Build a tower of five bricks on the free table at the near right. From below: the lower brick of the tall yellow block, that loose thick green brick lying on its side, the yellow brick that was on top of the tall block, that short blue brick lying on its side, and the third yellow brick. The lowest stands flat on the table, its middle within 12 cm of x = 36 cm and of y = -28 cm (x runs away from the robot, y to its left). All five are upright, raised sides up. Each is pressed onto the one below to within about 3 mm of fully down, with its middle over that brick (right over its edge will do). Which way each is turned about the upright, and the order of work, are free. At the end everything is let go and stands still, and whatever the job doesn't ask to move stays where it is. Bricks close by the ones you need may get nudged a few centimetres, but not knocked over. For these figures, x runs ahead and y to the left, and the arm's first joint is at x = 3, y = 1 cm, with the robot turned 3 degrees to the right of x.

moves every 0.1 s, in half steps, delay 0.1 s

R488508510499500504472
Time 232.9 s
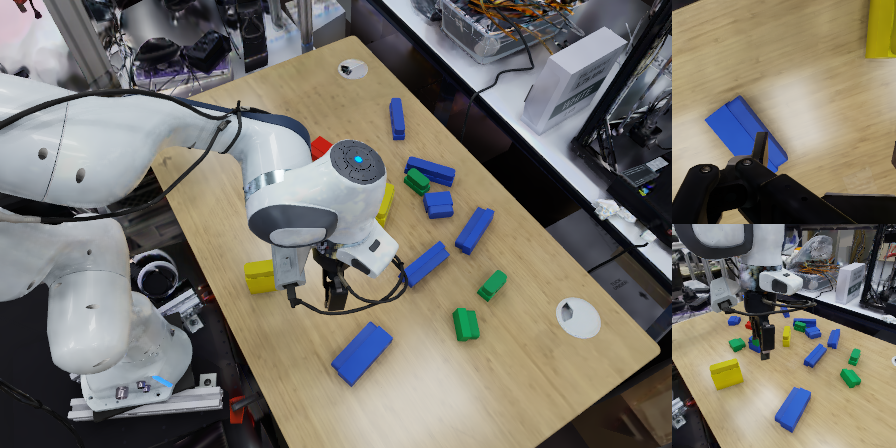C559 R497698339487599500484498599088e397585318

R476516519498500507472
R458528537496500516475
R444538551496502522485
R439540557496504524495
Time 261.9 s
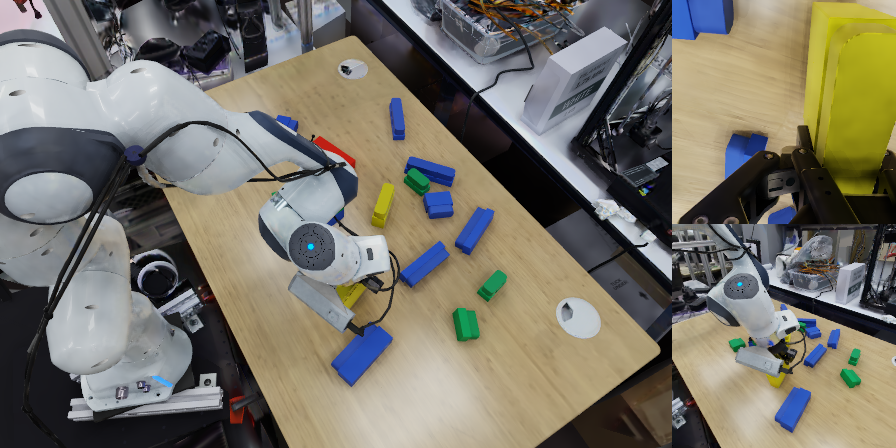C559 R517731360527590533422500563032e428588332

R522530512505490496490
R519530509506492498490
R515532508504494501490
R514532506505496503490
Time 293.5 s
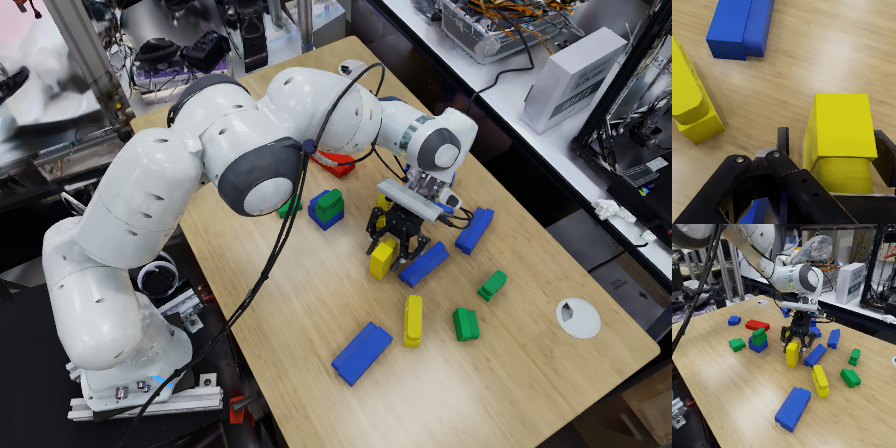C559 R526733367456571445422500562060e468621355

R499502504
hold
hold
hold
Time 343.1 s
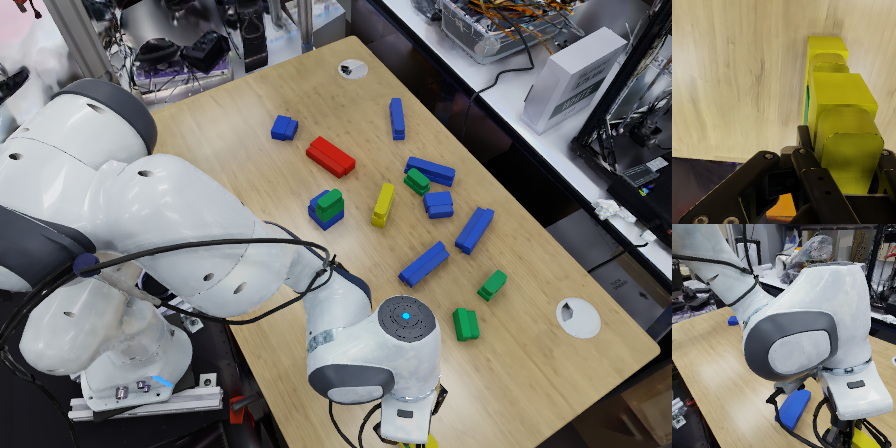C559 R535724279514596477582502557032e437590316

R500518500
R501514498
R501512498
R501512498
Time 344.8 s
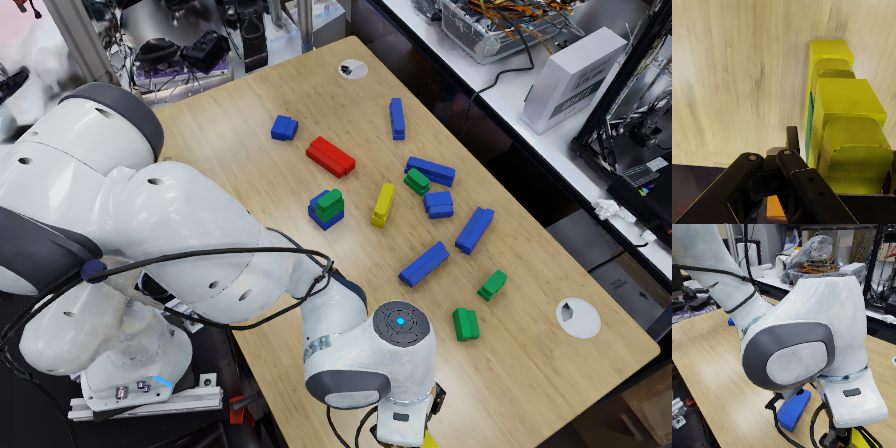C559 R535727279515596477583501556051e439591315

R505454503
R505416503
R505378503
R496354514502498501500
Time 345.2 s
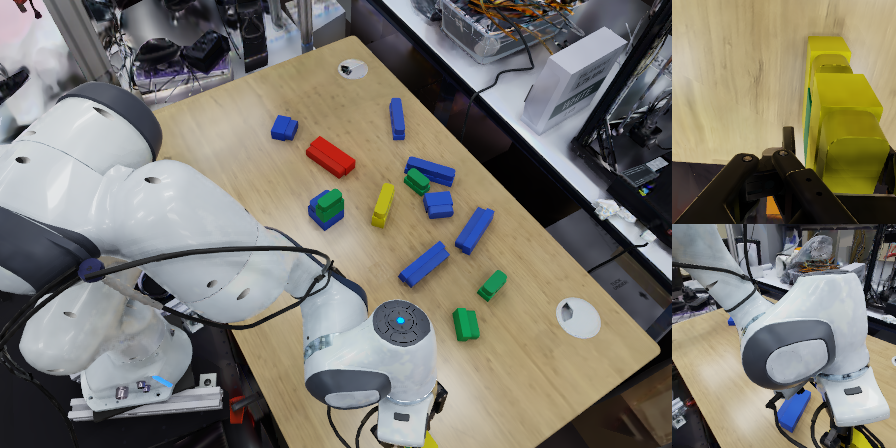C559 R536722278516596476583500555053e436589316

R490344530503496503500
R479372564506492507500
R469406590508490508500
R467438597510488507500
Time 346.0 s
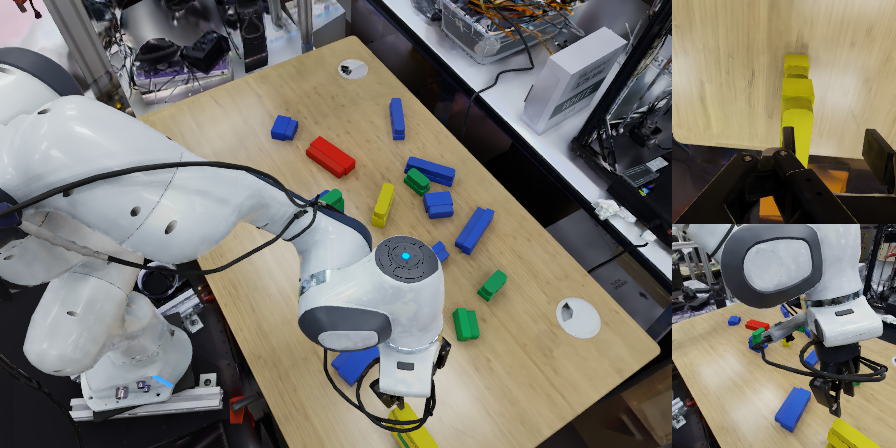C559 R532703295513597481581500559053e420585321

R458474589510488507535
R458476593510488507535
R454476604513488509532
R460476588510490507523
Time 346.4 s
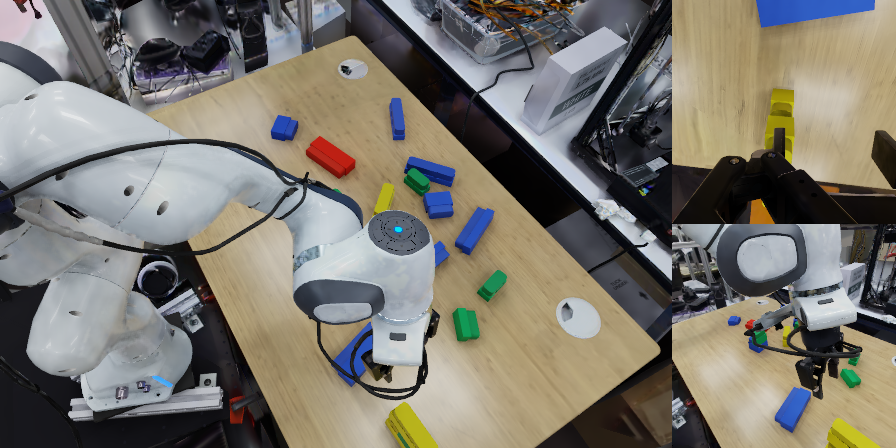C559 R529703307511598485579500562074e416585323

R458476589510490507514
R457478591510490507505
R454480602511488509500
R460478588510490507500
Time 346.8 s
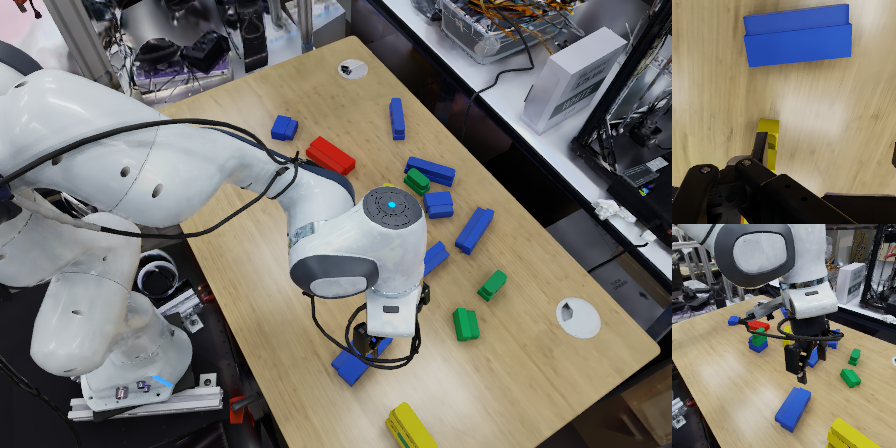C559 R526703316509599488576500564088e414585324

R459478590510490507500
R458480593510492507500
R454480602511490509500
R460480586508492508500
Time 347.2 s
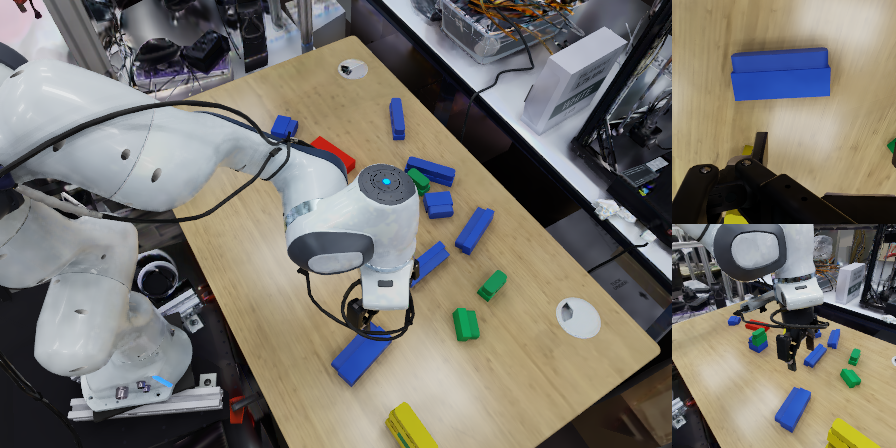C559 R522704330507600492573500568088e412585325

R458480589508492508500
R457482591510494507500
R454482602511492509500
R457482585510494507500
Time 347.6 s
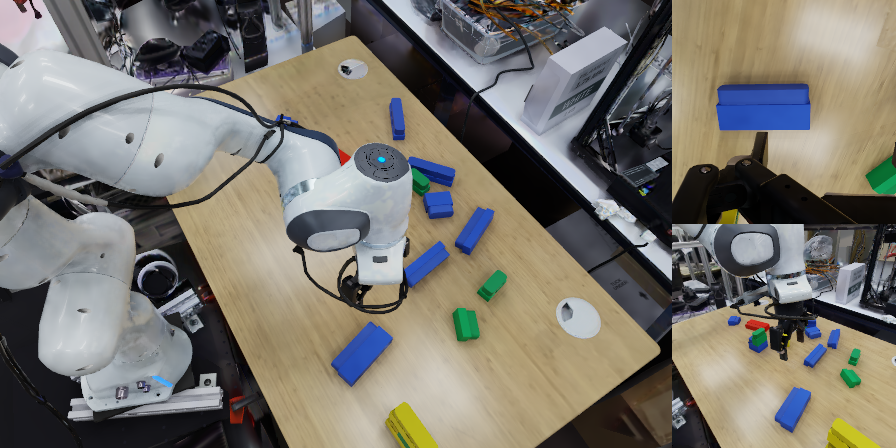C559 R519705341504600496570500571088e412585325

R458482587509494510500
R457484591509494510500
R456484602511492509500
R462484587509494510500
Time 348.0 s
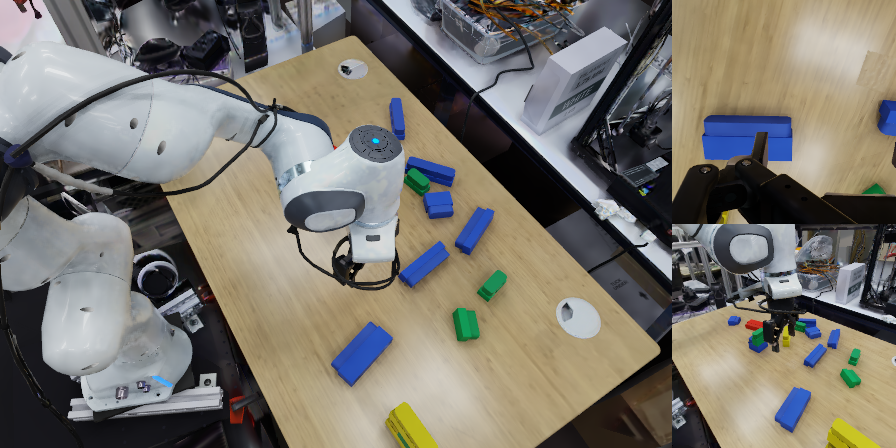C559 R516705351502600498568500573088e412585326

R463486589509492510500
R464488593510492512500
R463490606510492512500
R469488590510494512500
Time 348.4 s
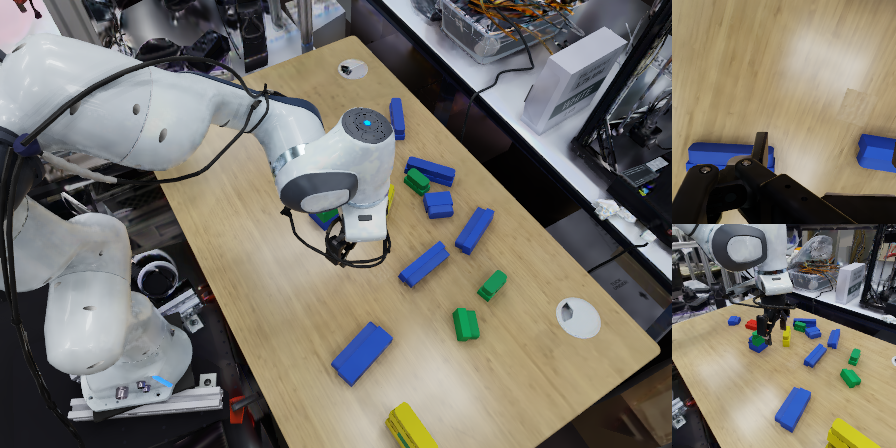C559 R511706364499600501565500576088e412585327

R470490594510494512500
R469492598510492514500
R468494607510492514500
R472492591508492512500
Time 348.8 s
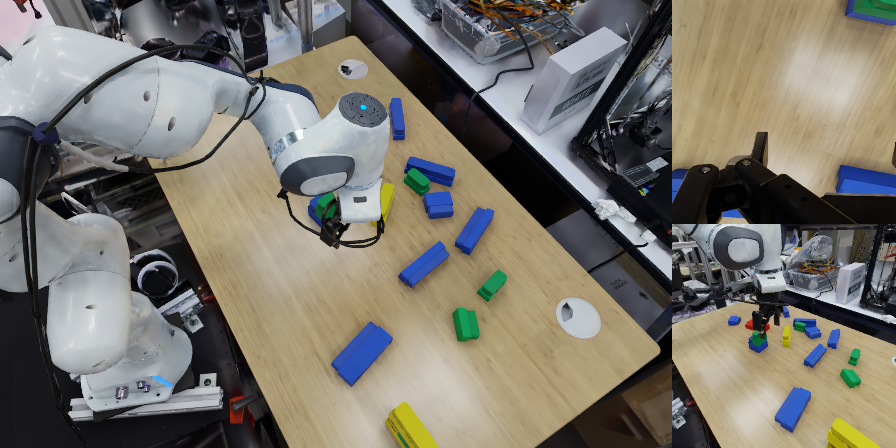C559 R507707375496600504563499578088e414585329

R470494594508492514500
R467494598508492514500
R464494610511492516500
R470492594508494514500
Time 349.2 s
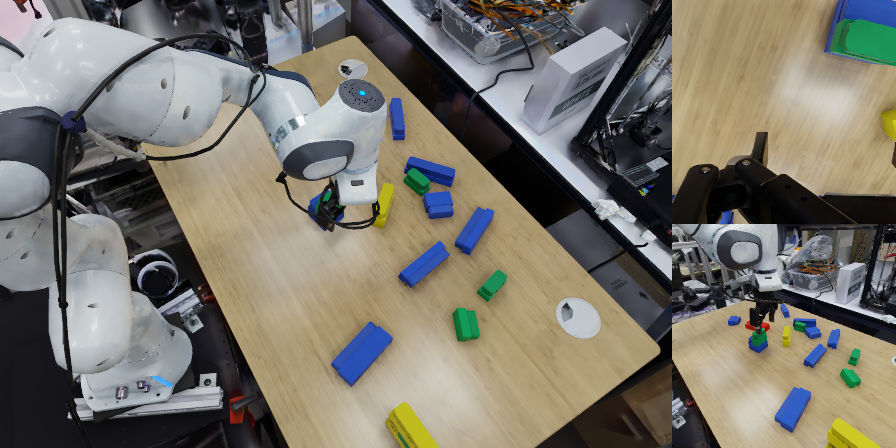C559 R504709386492599507560499580088e418586331

R469494596508492514500
R467494598508492514500
R464496610509492516500
R466492593508494514500
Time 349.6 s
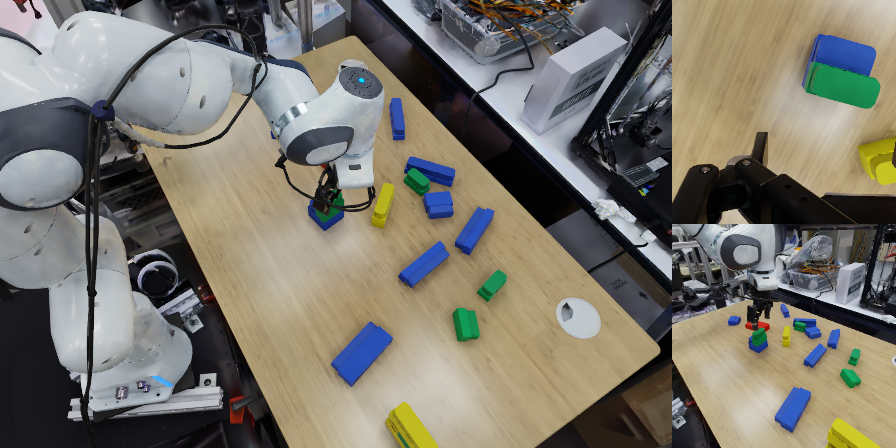C559 R502711396489599508558499582088e422586334

R466494595508492514500
R465496599508492514500
R462496608509490516500
R466494595508492514500
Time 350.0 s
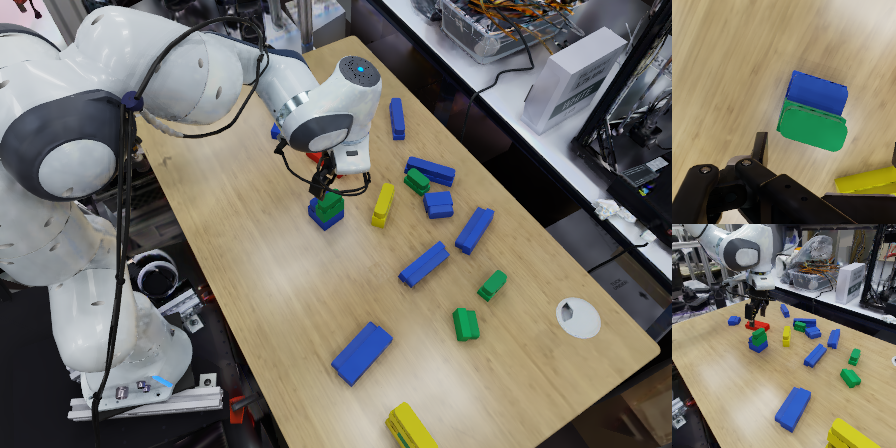C559 R498713409485598511554499584088e427588338

R467494597508492514500
R465496599508492514500
R462496608509492516500
R466494593506494515500
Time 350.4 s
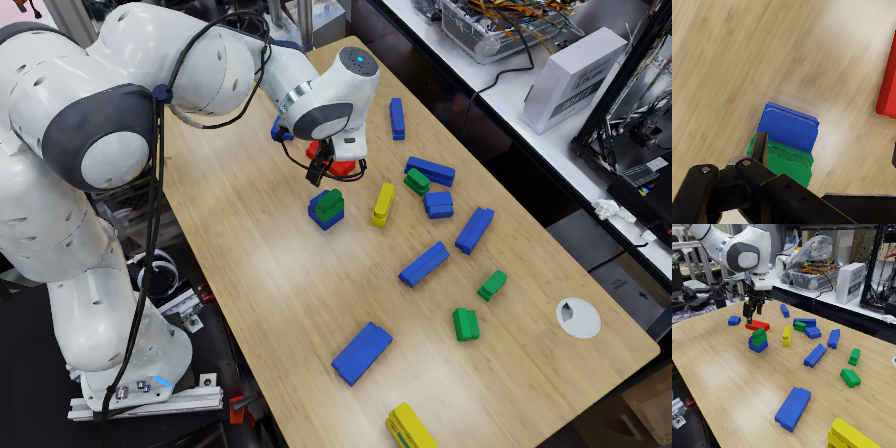C559 R494716420481597512551499586088e432591342

R465496597507492517500
R464496600507492517500
R460498609509490516500
R464494593507492517500
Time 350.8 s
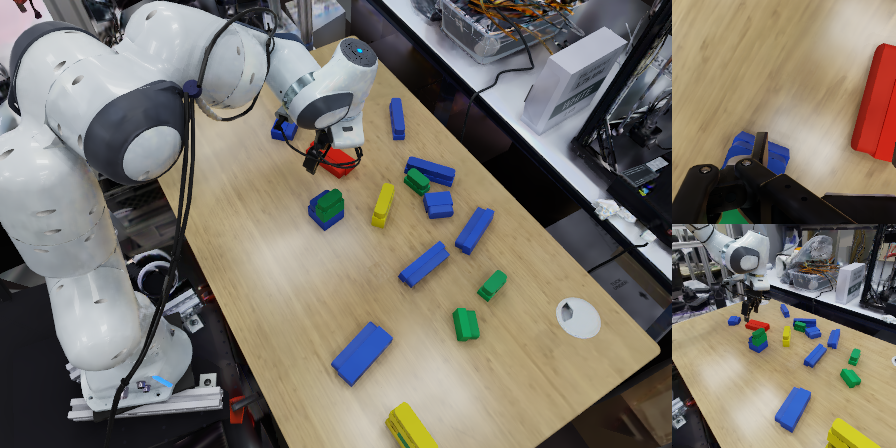C559 R491719431477596514548499588088e438594346

R462494596507492517500
R464494600507490519500
R460496609507488519500
R464492593507490517500
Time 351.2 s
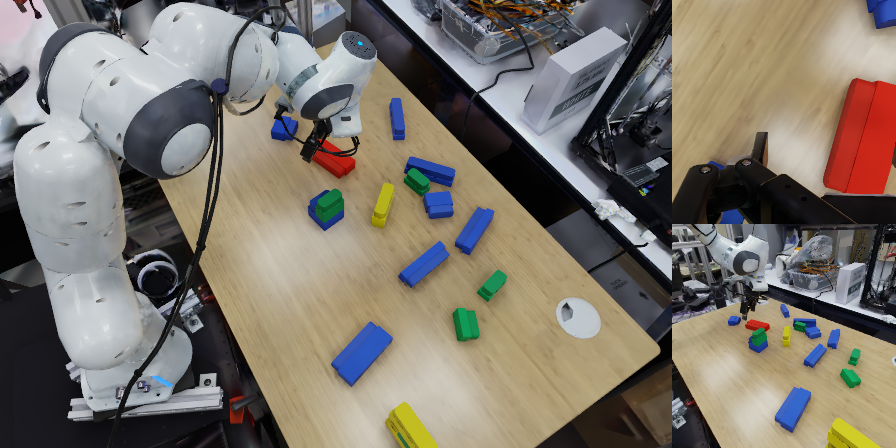C559 R488721442472595515545499589088e443598351

R464496595507490519500
R463496598508488523500
R464496600508486523500
R462496600509484524500
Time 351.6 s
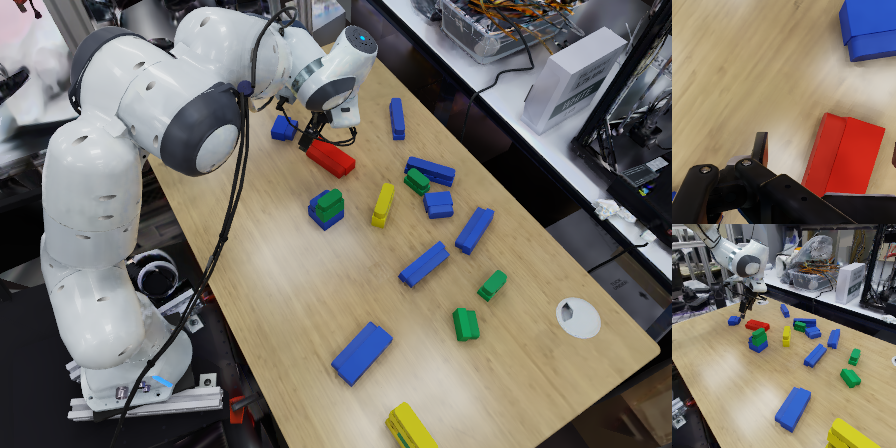C559 R485724452467593516542500591088e448603356

R464494595509482524500
R468492586509482524500
R473486568510484520500
R477482558509484518500
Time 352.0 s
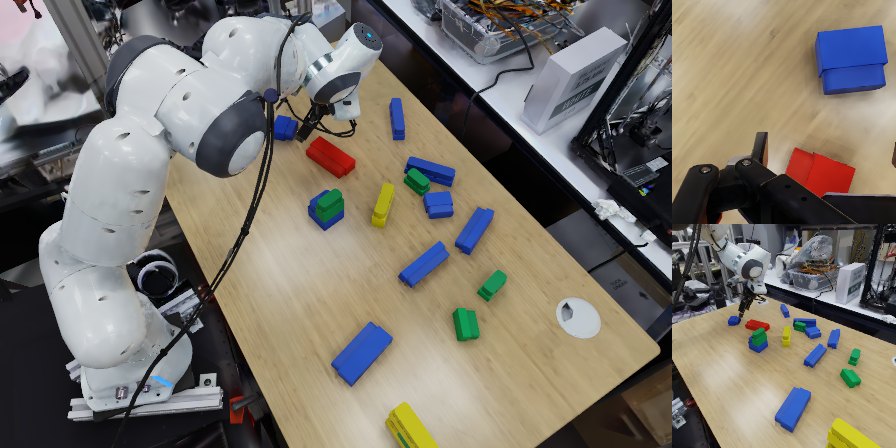C559 R481728463458589516537501593088e454612362

R477480550509484518500
R476476548509484516500
R477474544509484516500
R476474542508484514500
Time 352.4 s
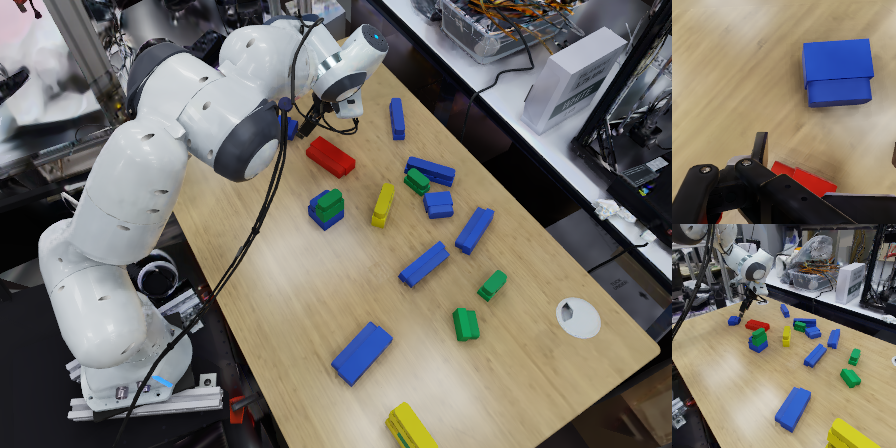C559 R481730467453587516533501594088e458617365

R479472535508486512500
R479472535508486512500
R478472533508486512500
R478472531508486512500
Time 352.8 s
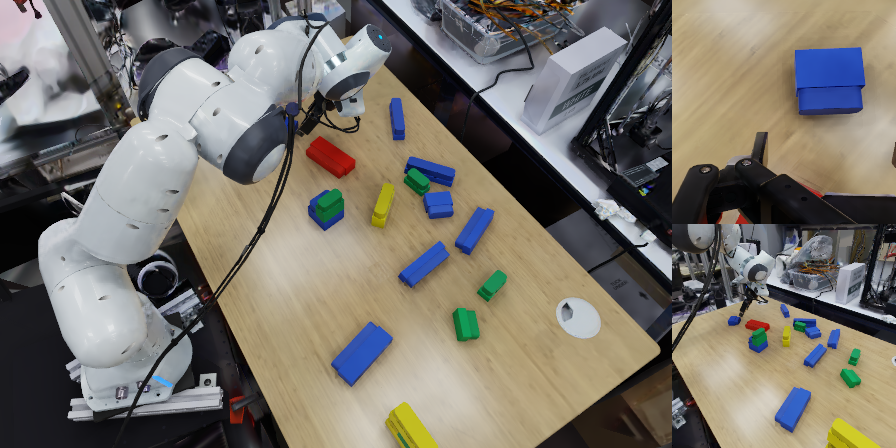C559 R480730470449585515531501595088e460621366

R478470527507488510500
R481470522507490509500
R482468518507490509500
R482466516504490507500
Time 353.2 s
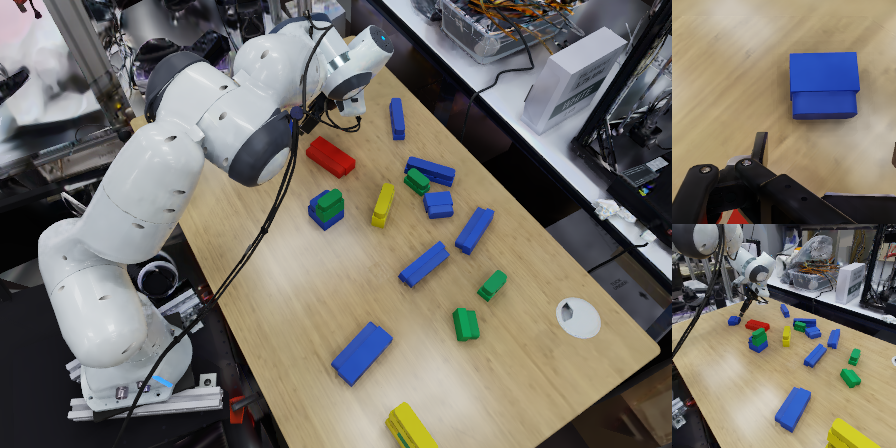C559 R480731471448584515530501595088e461623367

R482464516504490507500
R483468515504492505500
R487478512504496505500
R493490504
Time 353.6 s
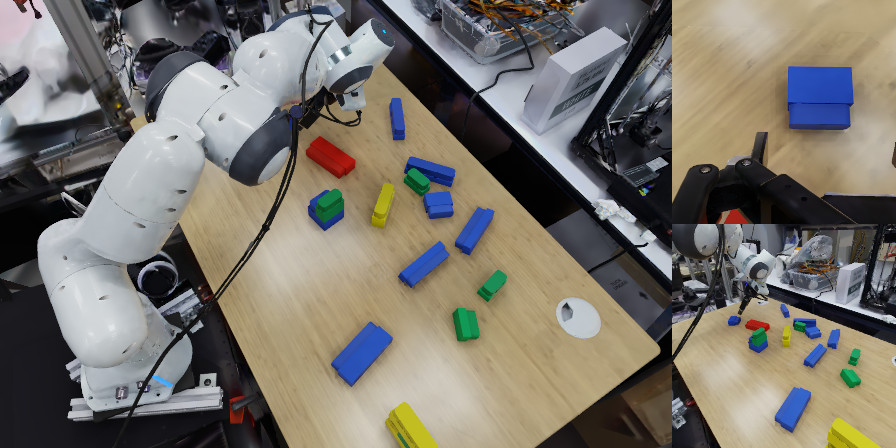C559 R478727474445583514526500597088e460623368

hold
R501504496
R501504496
R503504497
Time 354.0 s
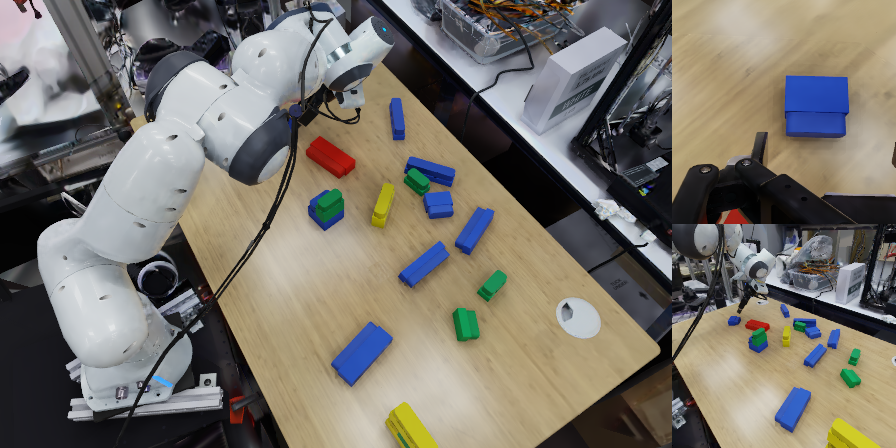C559 R477727474444582514525500597088e460623368

R503502497
R503500497
hold
R498506499
R494512500
R482530503
R471546506
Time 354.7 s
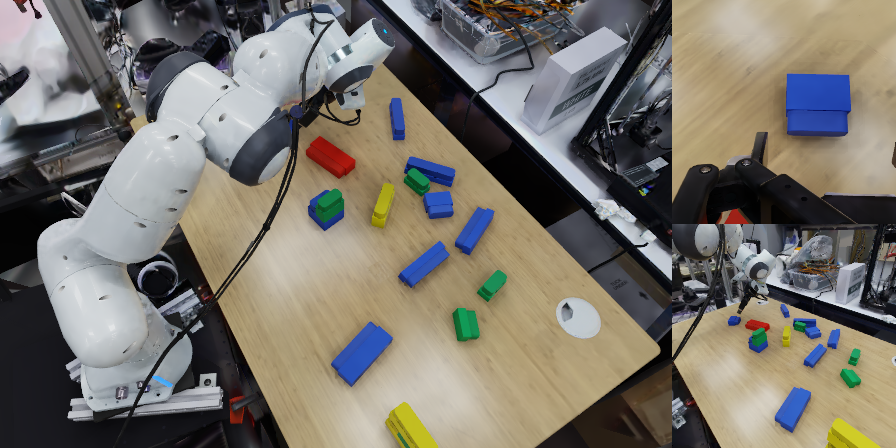C559 R477728473444581514526501597088e461624369

R461558511
R458560514
R461554515
R470538513
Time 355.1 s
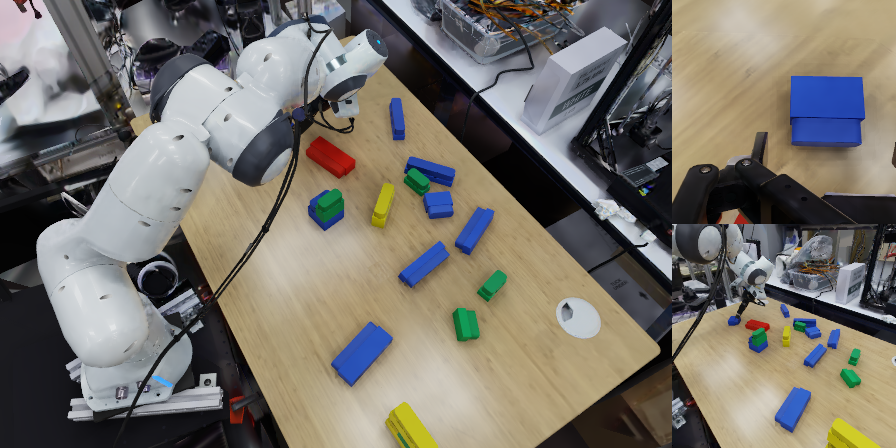C559 R472736474443581513525502597088e461626370

R476528511503502495500
R480522512503502495500
R482520509
R480520510
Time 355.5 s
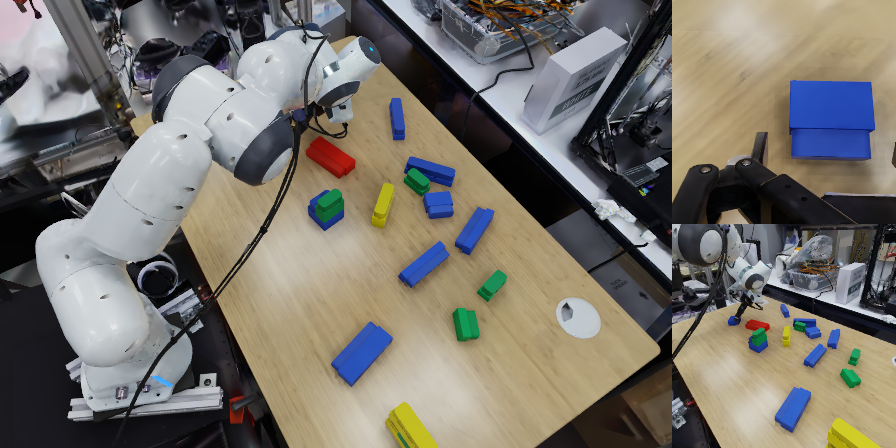C559 R470739475443581514526501597088e461627371

R480522510
R482518509
R484518509
R484518511
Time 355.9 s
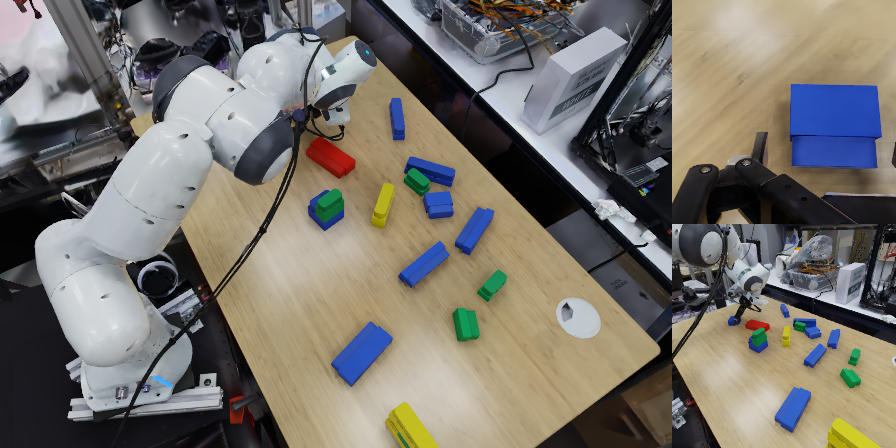C559 R468742475444581514526501597088e461628372

R486514510
R488510510
R490506507
R491504507
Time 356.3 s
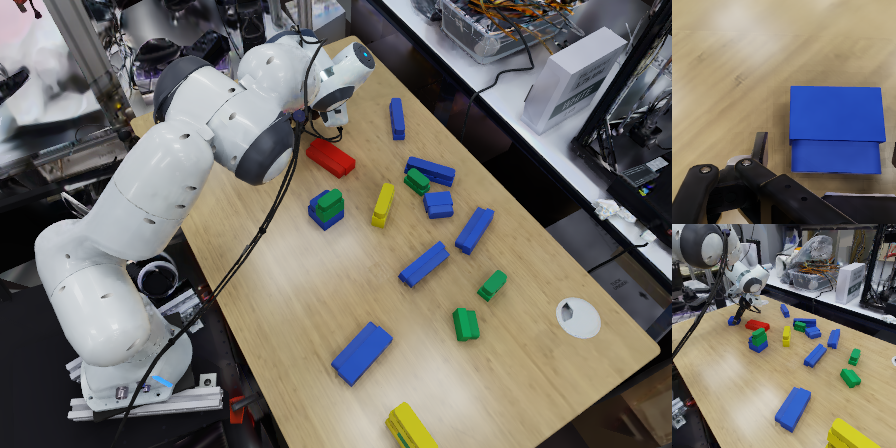C559 R467743475444581514526501597088e461628372

R493502504
R496502501
hold
hold
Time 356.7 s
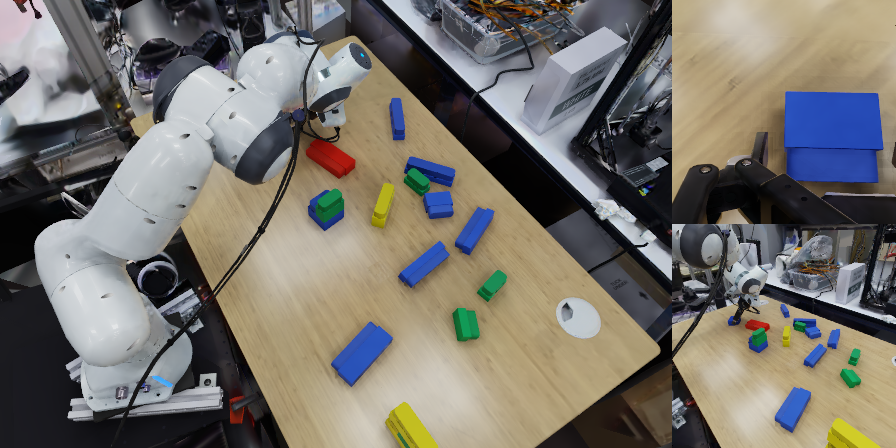C559 R466744476444582515526500597088e460628372

R501496498
R501496498
R501496498
R501496498
R501496498
R501496496
R501498496
R501500496
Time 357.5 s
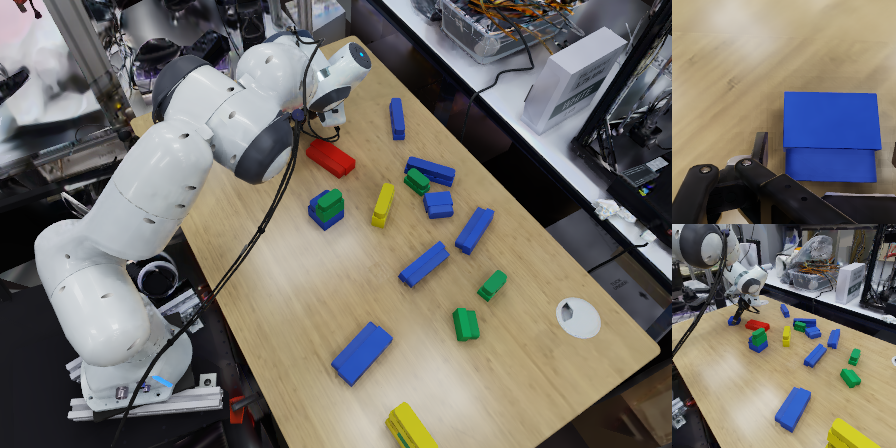C559 R466743477445582515526499597088e460628372

R501500496
R501500496500500500460
R501500498500500500460
R501500498500500500460
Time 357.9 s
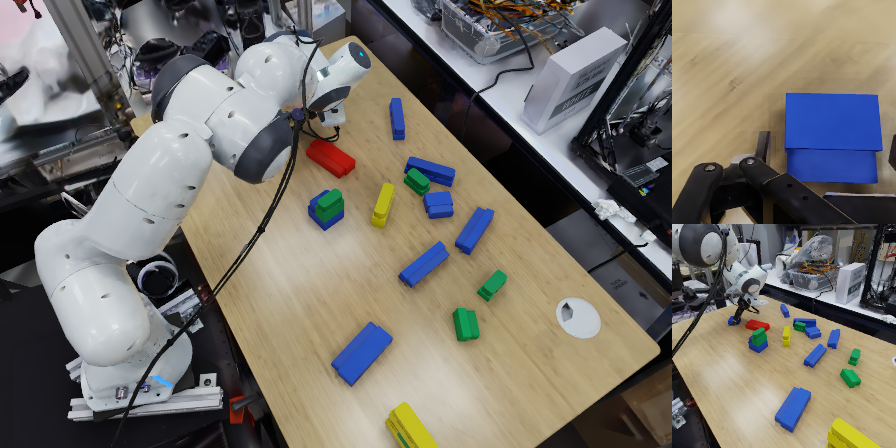C559 R466743476445582515526500597075e460628372

R501500498500500500460
R502500499500500500460
R502500499500500500460
R502500499500500500460
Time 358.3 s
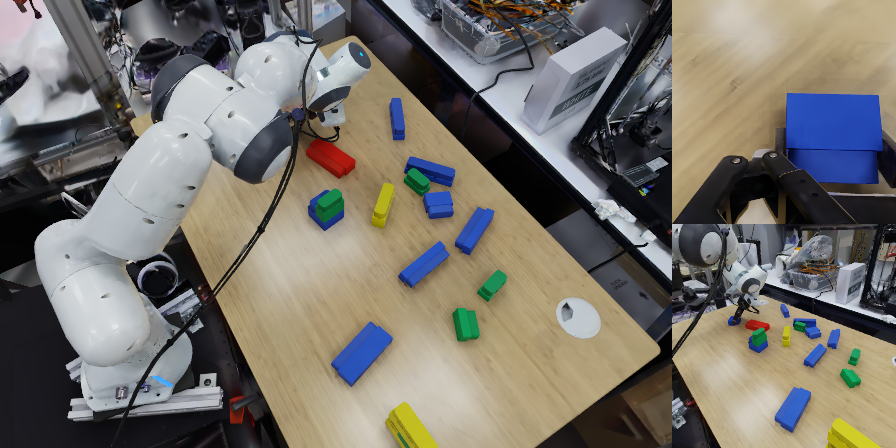C559 R466743476445582515526500597063e460627372

R502500499500500500460
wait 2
R499486498
R501474496
R508450475498508494490
R512428455495514491490
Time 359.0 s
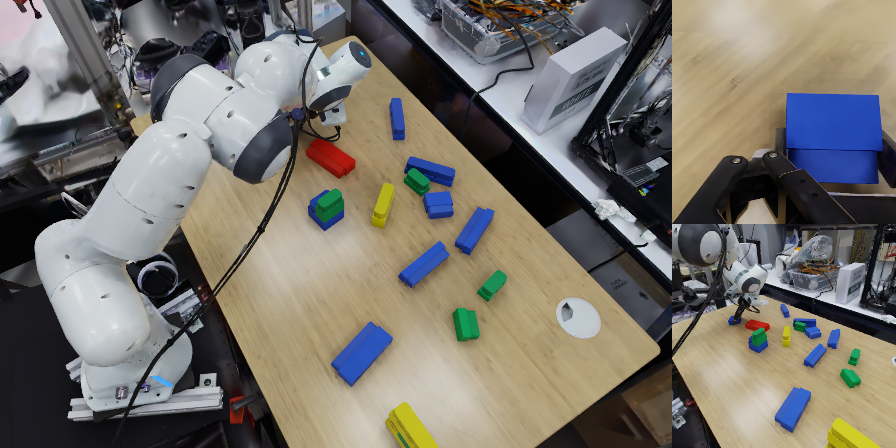C559 R467742476445582515526499596063e460626371

R518426433494522487490
R520430417494526485490
R520440409493530483490
R507460429495524489490
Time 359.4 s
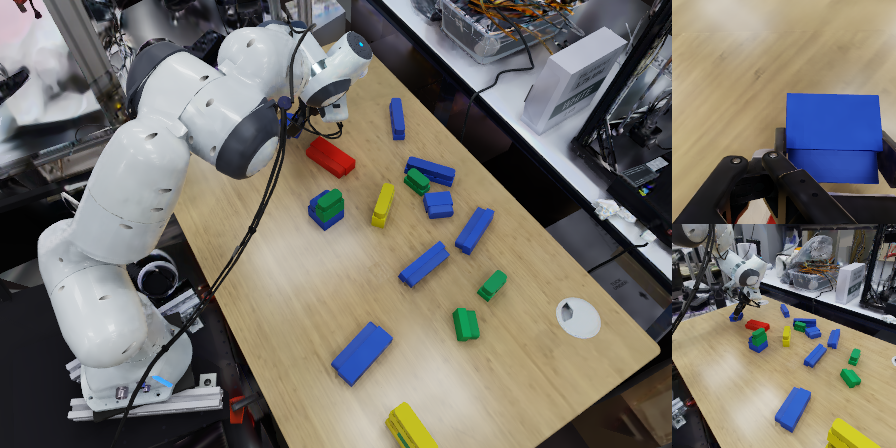C559 R473732466454587518536500593063e455614364

R507466429495524489490
R511466428494526487490
R517462420494530485490
R514466438495524489490
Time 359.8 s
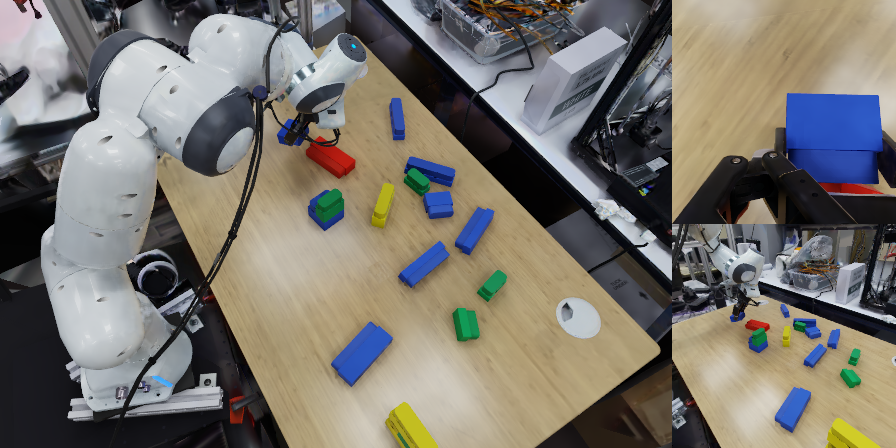C559 R475728457461590519545500590063e450605357

R517462433495524489490
R518462431494526487490
R524460423492530486490
R517466441495524489490
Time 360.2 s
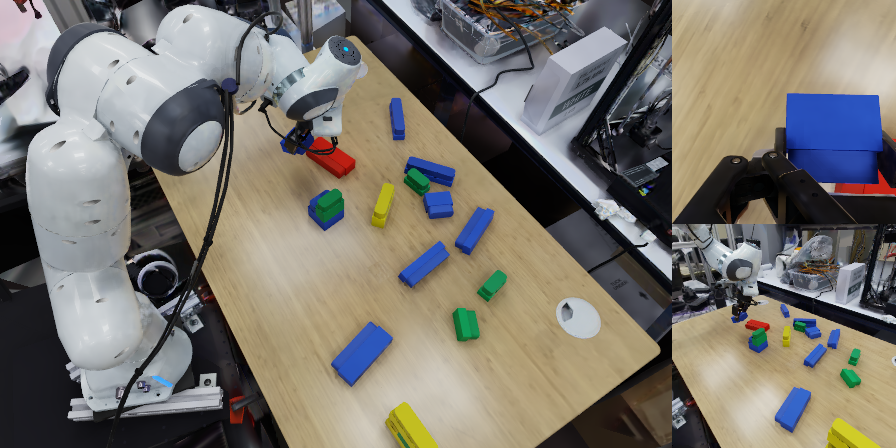C559 R479724445471594519556501583063e441597351

R518464439495526489490
R520464436492526488490
R525462426492530486490
R519468443493522490490
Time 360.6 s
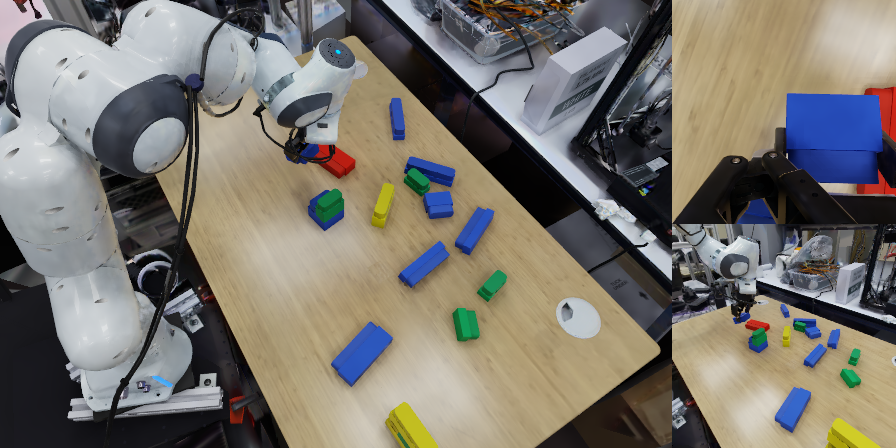C559 R482720435477596518564501577063e435593346

R522466438492522488490
R525466435490524486490
R531464425487528485490
R526470443490522488490
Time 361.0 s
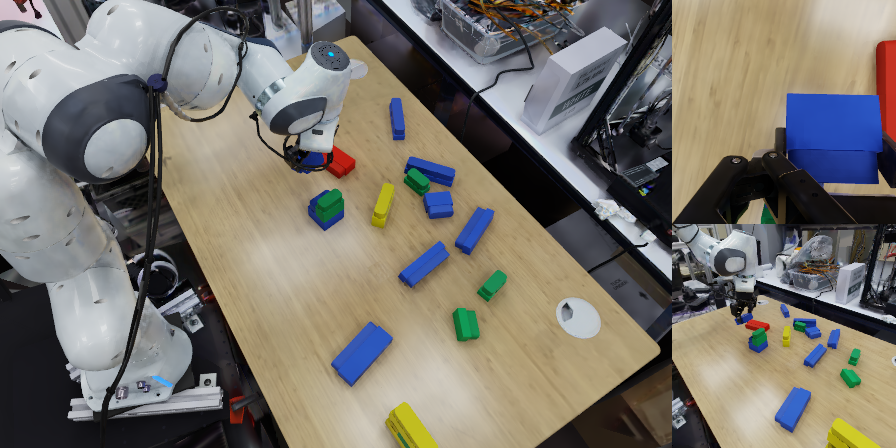C559 R485717425484598515573501568063e427589341

R525468441490522488490
R528468436490522488490
R531466425489526489490
R526470443491520490490
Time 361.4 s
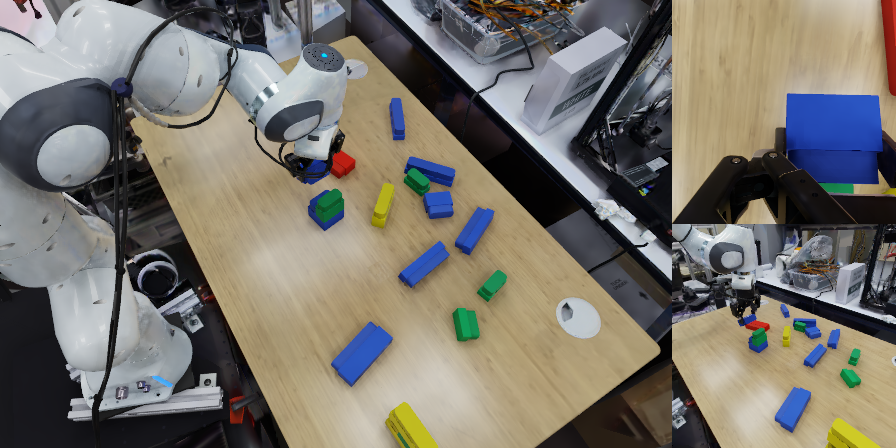C559 R490713413492599510582500558063e421587337

R524468439490520493490
R523466435485522492490
R528464423483526492490
R523468442488520495490
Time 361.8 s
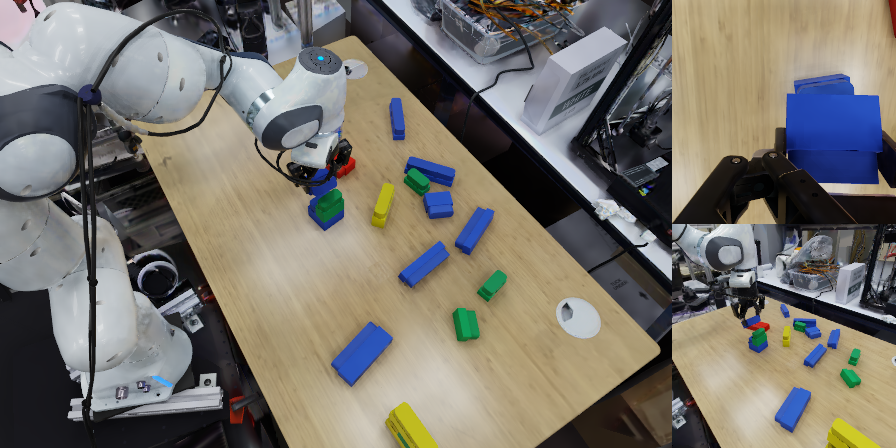C559 R493711403497600506587499550063e416586334

R523468440488522495490
R525468433486522496490
R528468423482526495490
R523472442486520496490
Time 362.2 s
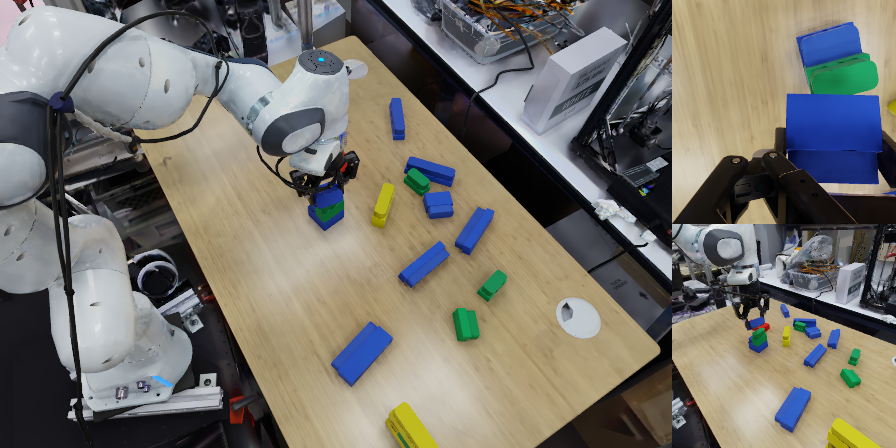C559 R497707391501600498593500538063e411585331

R525472441486520496490
R526470437484522496490
R530468423482526497490
R526472443487520497490
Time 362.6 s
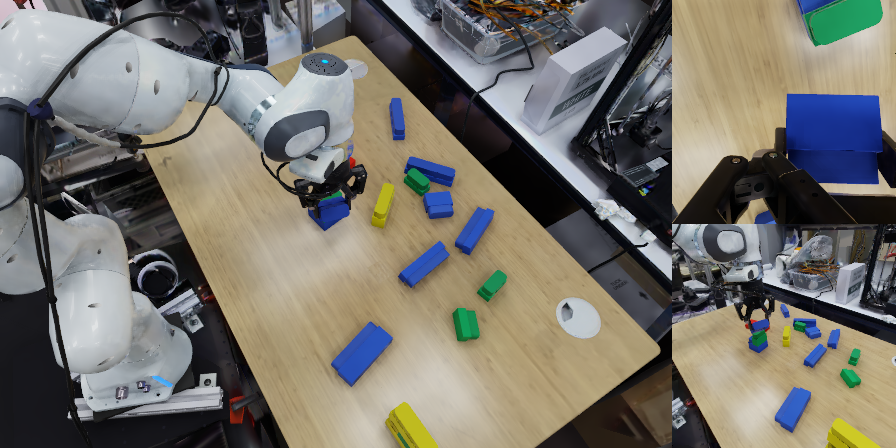C559 R501705380503599489596500527063e409585330

R527472441487520497490
R530472438485522498490
R533470426482526497490
R530474446487520497490
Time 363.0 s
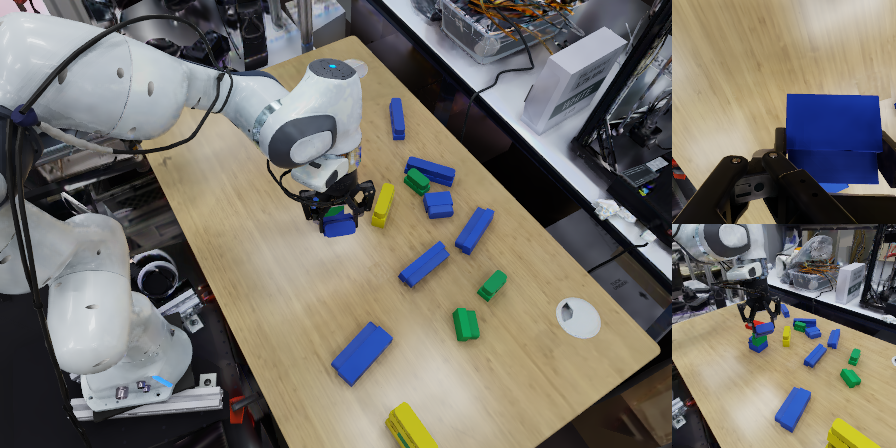C559 R504702368503598481599500516063e408585329

R534472445487520499490
R535470440485522500490
R540468428482526501490
R537472448486520502490
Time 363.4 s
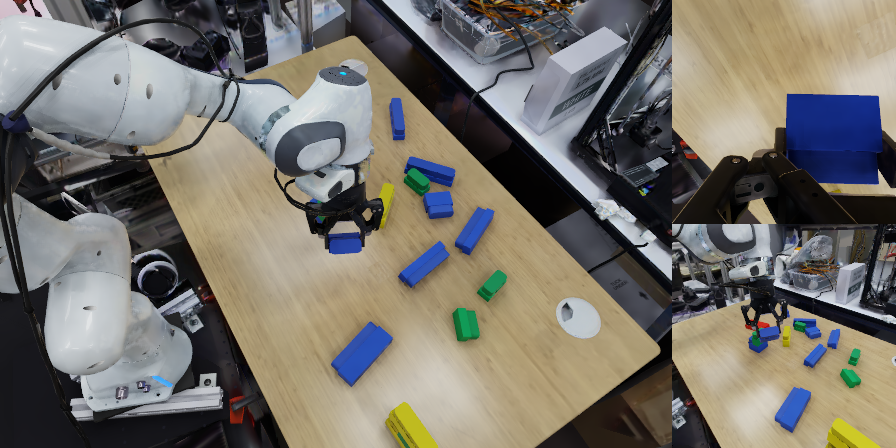C559 R506701359502597475600499506063e407585329

R539474447486520502490
R543478444486522502490
R548480433482526503490
R542486451487520504490
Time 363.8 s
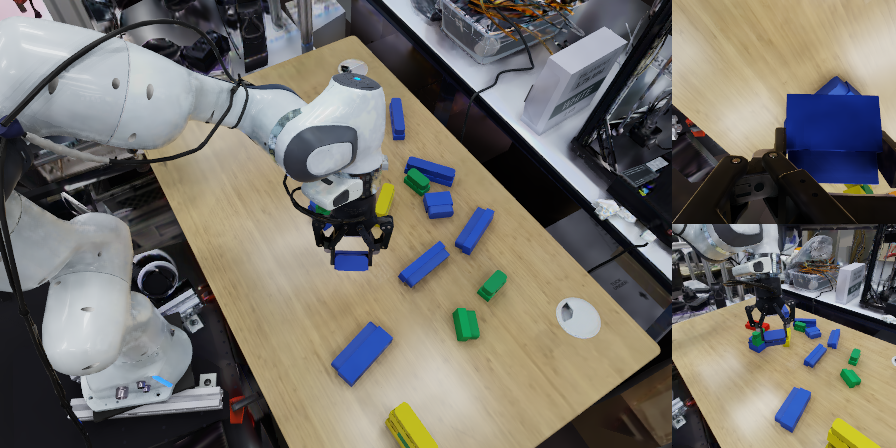C559 R510697346499594466600498493063e409585328

R546488448487522506490
R548488443485524506490
R553486431483526507490
R549490451488520508490
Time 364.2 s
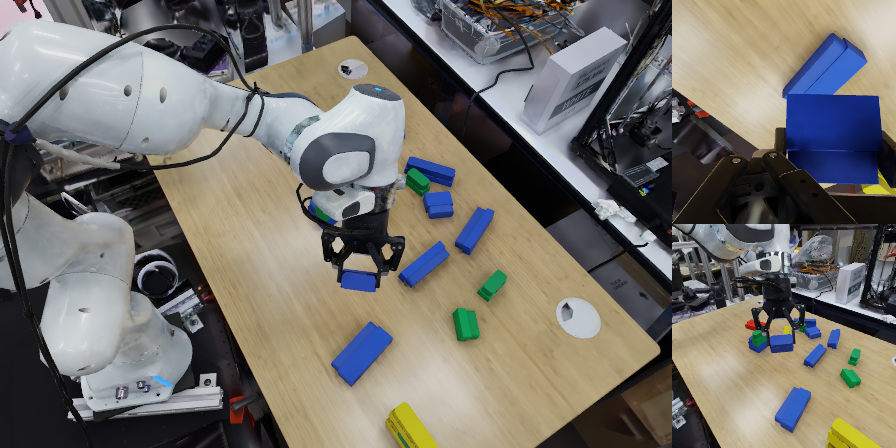C559 R513695335494591459598498482063e413585328

R550492449488522508490
R550492442486524508490
R553490431484526509490
R550492449488522508490
